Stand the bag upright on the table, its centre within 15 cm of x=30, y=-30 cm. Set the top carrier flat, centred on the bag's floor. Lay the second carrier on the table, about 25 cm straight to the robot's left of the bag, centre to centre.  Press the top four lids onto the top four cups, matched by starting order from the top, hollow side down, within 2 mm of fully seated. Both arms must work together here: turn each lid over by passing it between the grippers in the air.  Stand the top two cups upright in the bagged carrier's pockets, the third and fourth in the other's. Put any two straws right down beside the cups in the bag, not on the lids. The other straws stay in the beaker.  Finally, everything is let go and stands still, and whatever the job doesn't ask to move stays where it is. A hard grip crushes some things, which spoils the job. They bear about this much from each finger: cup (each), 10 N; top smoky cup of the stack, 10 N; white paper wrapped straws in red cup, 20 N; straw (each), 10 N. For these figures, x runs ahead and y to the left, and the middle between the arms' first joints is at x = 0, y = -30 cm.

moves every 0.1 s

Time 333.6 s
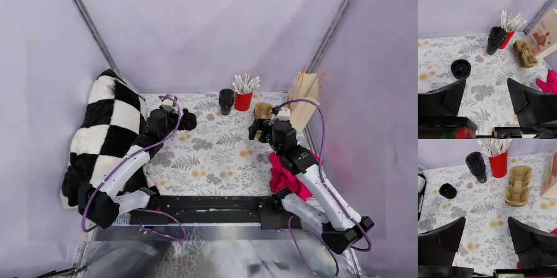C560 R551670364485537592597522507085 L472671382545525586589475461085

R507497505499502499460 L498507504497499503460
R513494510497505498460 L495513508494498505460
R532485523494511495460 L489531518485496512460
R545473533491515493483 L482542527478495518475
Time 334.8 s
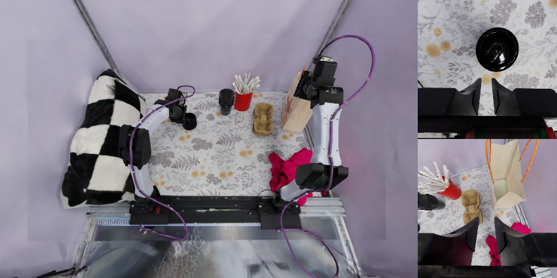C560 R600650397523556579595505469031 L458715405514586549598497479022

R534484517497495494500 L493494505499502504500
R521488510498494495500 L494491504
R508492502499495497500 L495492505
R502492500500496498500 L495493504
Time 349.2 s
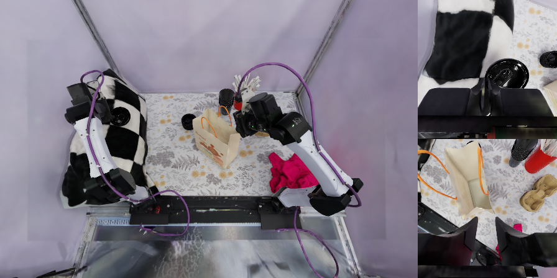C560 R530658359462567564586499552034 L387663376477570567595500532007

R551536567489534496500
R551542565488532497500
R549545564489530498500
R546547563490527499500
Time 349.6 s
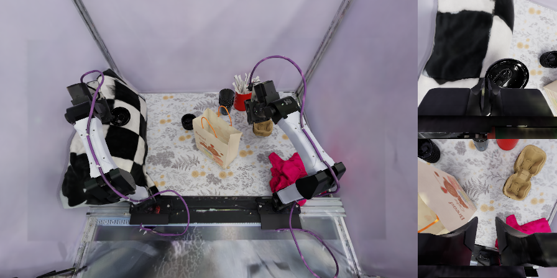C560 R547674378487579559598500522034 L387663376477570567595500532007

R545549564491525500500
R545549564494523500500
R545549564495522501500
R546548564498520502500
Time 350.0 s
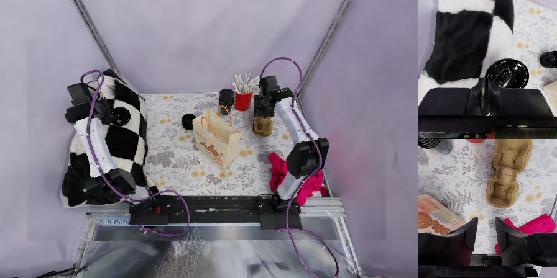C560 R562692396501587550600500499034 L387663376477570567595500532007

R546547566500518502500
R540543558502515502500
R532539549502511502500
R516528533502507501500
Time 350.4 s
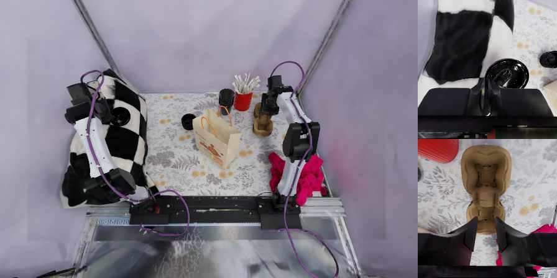C560 R576709412508589545599500484034 L387663376477570567595500532007

R505519522501504501500
R498510514
R499506510501502501500
R498503507
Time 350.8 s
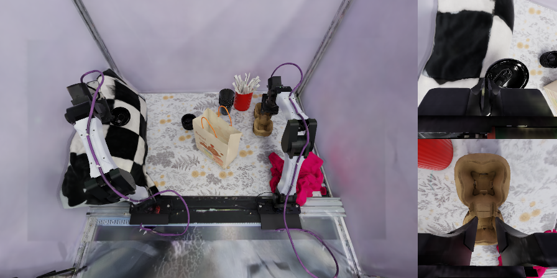C560 R577713415508589544598500483034 L387663376477570567595500532007

R497502505
R497501503
R497501503
R497501503
R496501503
R497501503
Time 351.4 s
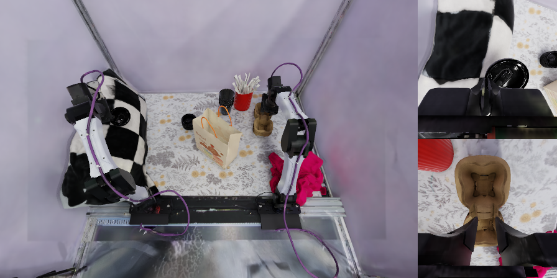C560 R577713416508589544598500482034 L387663376477570567595500532007

R499501502
hold
hold
hold
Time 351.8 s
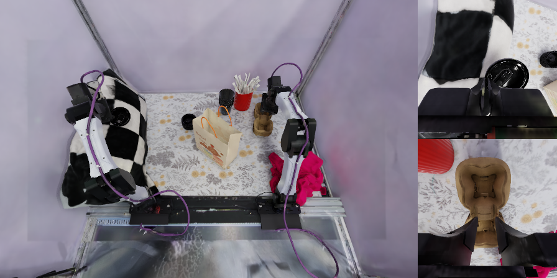C560 R577713416508589545598501481034 L387663375477570567595500532007

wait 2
R499500499
R497500499
R496500500
R494500500
R494500500
R496500500
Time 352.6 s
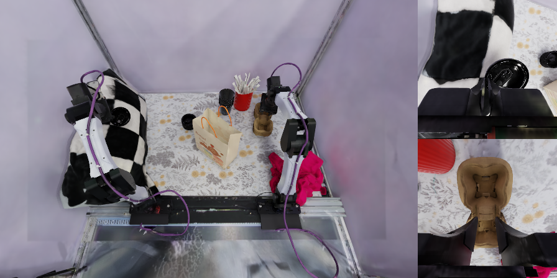C560 R576713416508589545598501481034 L387663375477570567595500532007

R497499500
hold
hold
hold
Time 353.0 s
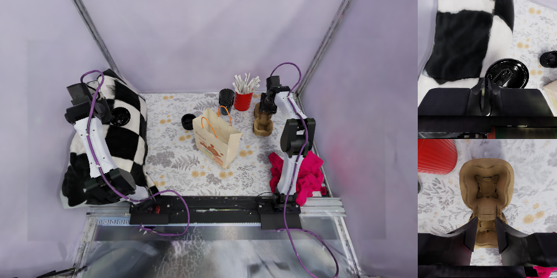C560 R576713417507589546598501481034 L387663375477570567595500532007

R500501498
R501502498499501499500
R501504498
R501507498498502500500
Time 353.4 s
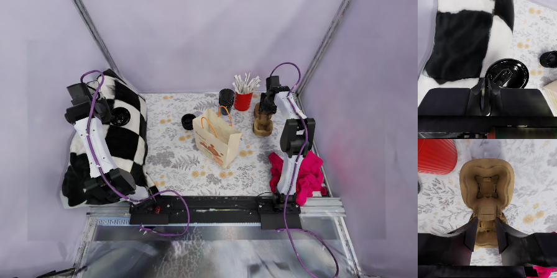C560 R576713417508589546598501481034 L387663375477570567595500532007

R500510499497501500500
R500515499496501500500
R500518499496501500500
R500518499496500500500
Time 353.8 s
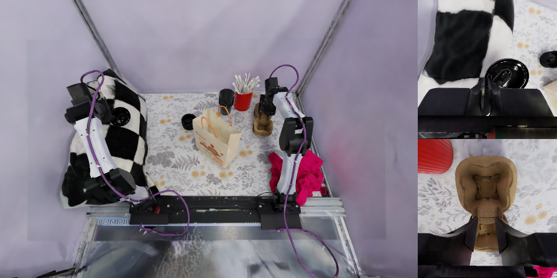C560 R576718417509590542598500479034 L387663375477570567595500532007

R500518499497500500500
R500514500
R500510500
R500508500499500500466
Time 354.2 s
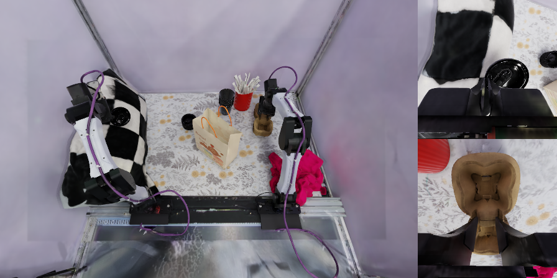C560 R576720417509591541598500479032 L387663375477570567595500532007

R500508500499500500466
R500508499499500500471
R499508499499500500471
R500508499499500500471
R500507499
R500507499
R500507499
R500507499
R500501499500500500490
R500495499502500500490
R500485499504500500490
R500475499506500500490
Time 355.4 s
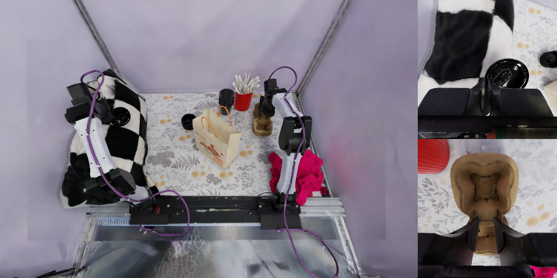C560 R576720417509591541598500479029 L387663375477570567595500532007

R500458499510500501490
R500443499513500501490
R500437499514500501490
R500434500515500501490
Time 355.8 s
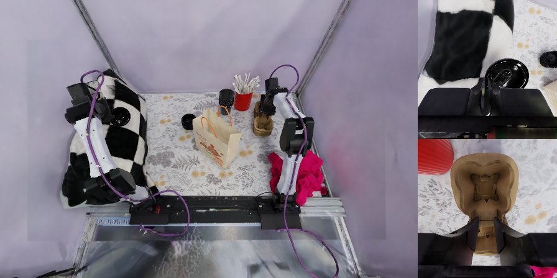C560 R576715417509589545598501479029 L387663375477570567595500532007

R500445500512500500490
R500458499509500500490
R500467499507500500490
R500469499506500500490
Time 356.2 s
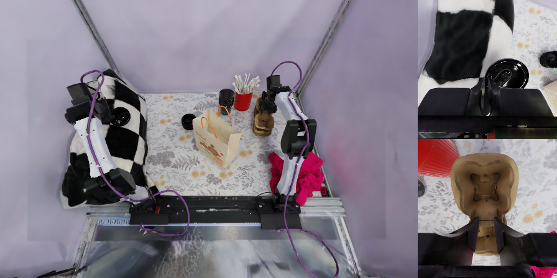C560 R576710417509587549598502479029 L387663375477570567595500532007

R500469499506500500490
R500469499506500500490
R500470499506500500490
R500473500506500500490
R501481500504500500490
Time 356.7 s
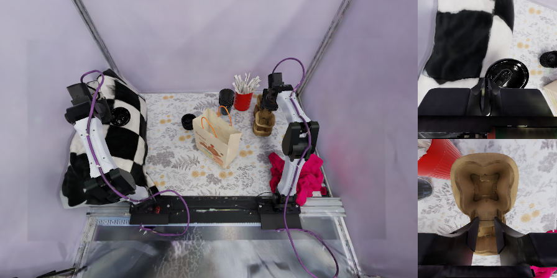C560 R575703417509584554598503479029 L387663375477570567595500532007

R501493500
R500505499
R500510498497500500490
R500509499
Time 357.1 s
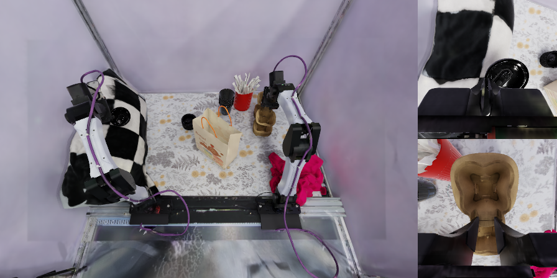C560 R575700417509583555598503479029 L387663375477570567595500532007

R500509500
R500508500
R500508501
R500508501
R500508501
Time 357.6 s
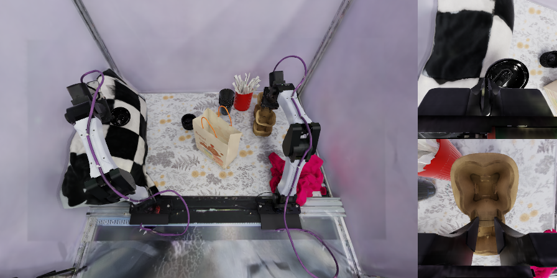C560 R575701417509583555598503479029 L387663375477570567595500532007

R500506501
R500503500
hold
hold
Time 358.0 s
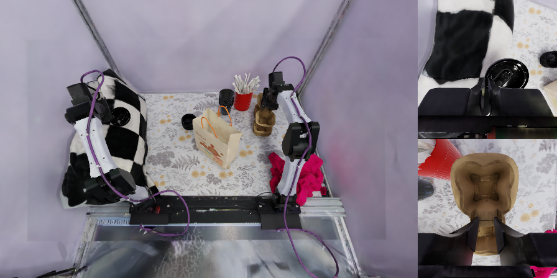C560 R575703417509584553598503479029 L387663375477570567595500532007

hold
R501498496
R503498492499501500490
R505494479498502500490
R507489467497504501490
R504476454499502500490
R501459448503500498490
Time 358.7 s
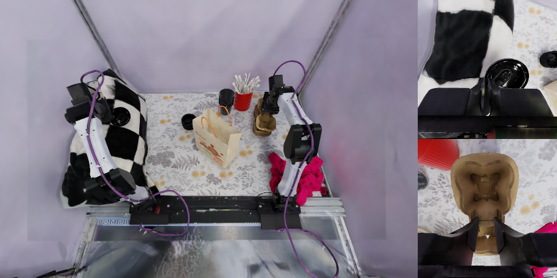C560 R576703409509587549598502478029 L387663375477570567595500532007

R493446449510495497490
R488442452513491495490
R480445457516487494490
R477449463517484493490
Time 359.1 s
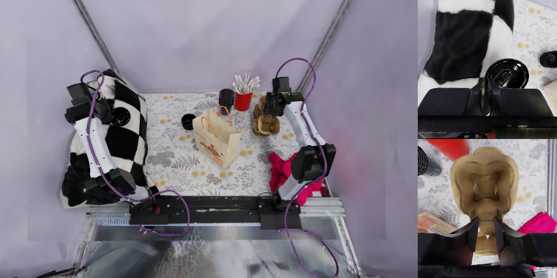C560 R571686395507579561599502485029 L387663375477570567595500532007

R478452466518482493490
R478450470521482494490
R477448472523482495490
R475447473524482496490
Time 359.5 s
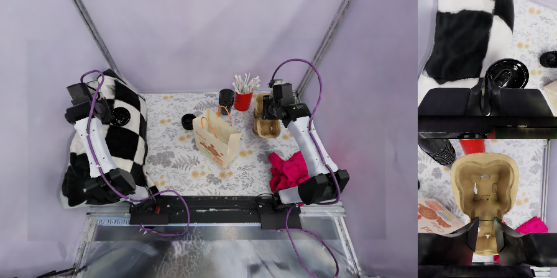C560 R563672384499567574600499503029 L387663375477570567595500532007

R473447473524482498490
R472448474524482499490
R470451474523481500490
R467451473523479501490
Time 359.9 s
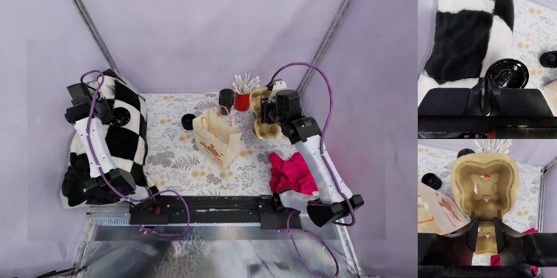C560 R555657374485550585598496520029 L387663375477570567595500532007

R464453473522478502490
R461454472521476503490
R457457472520475504490
R454459471519474504490
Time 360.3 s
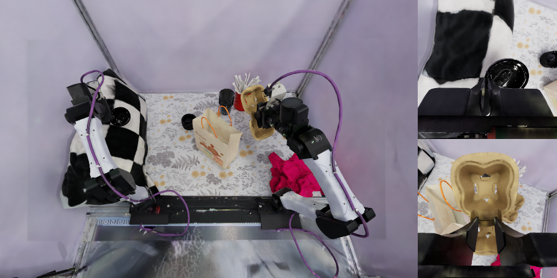C560 R544644364464533587592494540029 L387663375477570567595500532007

R450462470518472505490
R448464470518472506490
R449468471517472507490
R449472472516473507490
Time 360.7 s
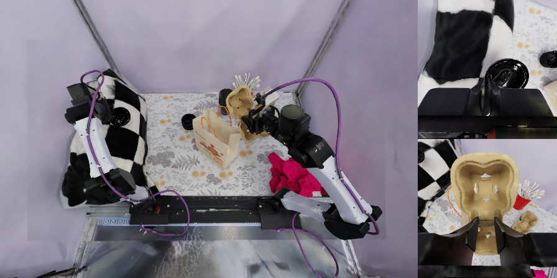C560 R529636355441520578578492561029 L387663375477570567595500532007

R460482482515480507490
R470490492514486507490
R480497502513492506490
R484497506512495507490
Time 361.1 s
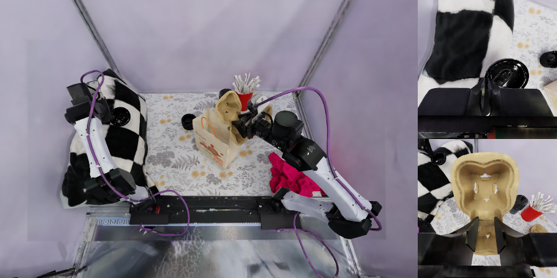C560 R520639353431514571571491570029 L387663375477570567595500532007

R485494507513495507490
R486495507513496507490
R487494506513496507490
R488493505513496507490
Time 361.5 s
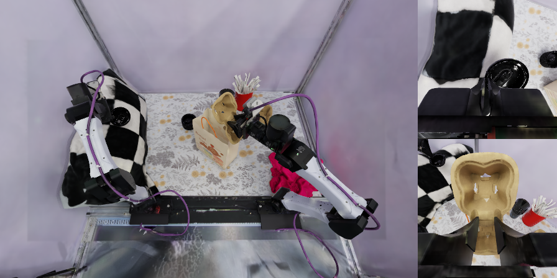C560 R517643356430508571570489570029 L387663375477570567595500532007

R489490503512496507490
R491489502512496507490
R493487500510496506490
R494488499509497505490
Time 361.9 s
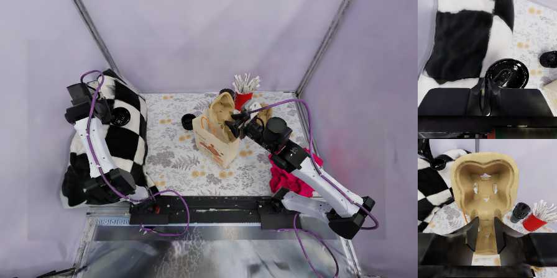C560 R515644358429503571570488570029 L387663375477570567595500532007

R496487498508497504490
R497488498507497503490
R497491497506497502490
R497492497506497502490
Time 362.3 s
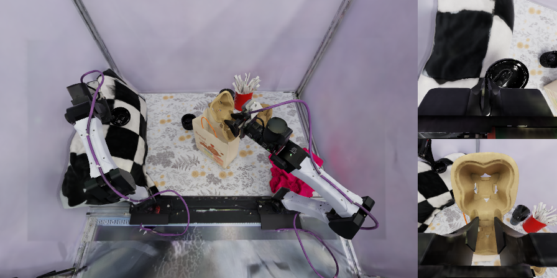C560 R515643358429500571570488570029 L387663375477570567595500532007

R497492497506497502490
R498493497505498501490
R499493497504498501490
R500495498
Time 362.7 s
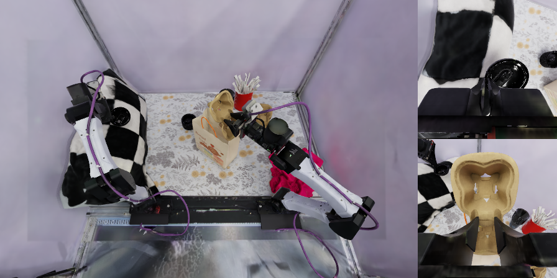C560 R514641357428496569569486571029 L387663375477570567595500532007

R500498499
hold
R500504501
R500504501
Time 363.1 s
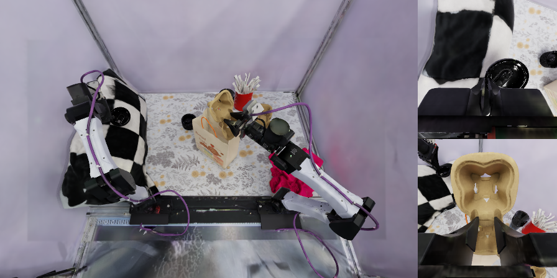C560 R514640357427495568568485572029 L387663375477570567595500532007

R500503501
R500503501
R500502501
R500503501
R500502501
R500502501
R500502501
R500502500
R500502500
hold
R500502501
hold
R500503500
R499504500
R498510501
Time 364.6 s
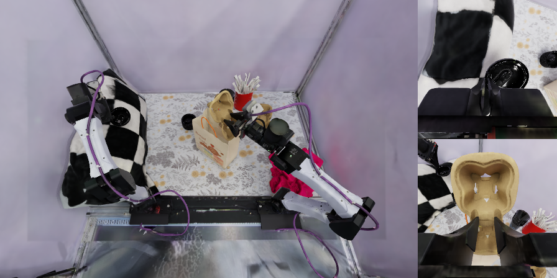C560 R514641357427496568568485572029 L387663375477570567595500532007

R497516502
R497517503
R497513503
R498507502503500504490
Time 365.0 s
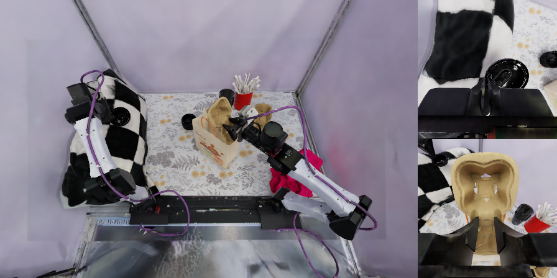C560 R513651358427501568567485572029 L387663375477570567595500532007

R498505502504500504490
R499504501504500505490
R499504500505500505490
R500504500505500505490
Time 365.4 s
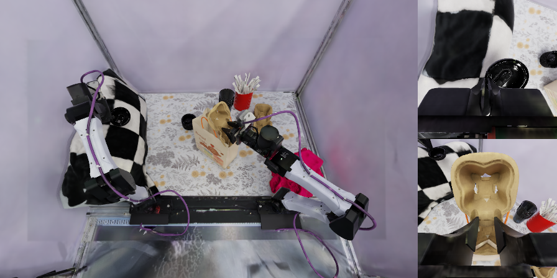C560 R513658359427503568567485573029 L387663375477570567595500532007

R500503499505500505490
R501500500504500507490
R502499500502500508490
R504497502499501510490
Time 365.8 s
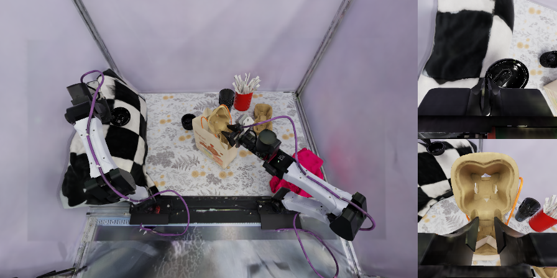C560 R513663358427502568567487573029 L387663375477570567595500532007

R505496503496500512490
R507496506494501513490
R507498507492500514490
R503501506492499511490
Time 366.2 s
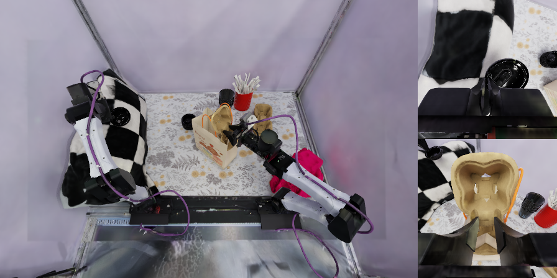C560 R515666361428502570570498572029 L387663375477570567595500532007

R499504505491499509490
R496504504493499506490
R495503504495499504490
R498500503497499503490
